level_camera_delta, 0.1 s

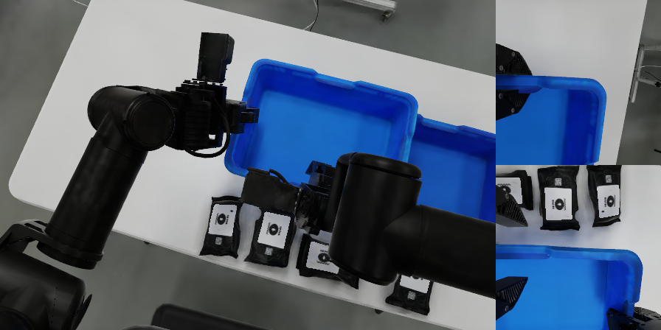R 105 817 208, -5 94 35, 25 -33 91, 61. L -3 855 374, 32 86 40, 94 -24 -25, 14. Camera 1013, 0 95 30, 100 0 0

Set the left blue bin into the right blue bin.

R501507505501500500499 L500500500500500500486
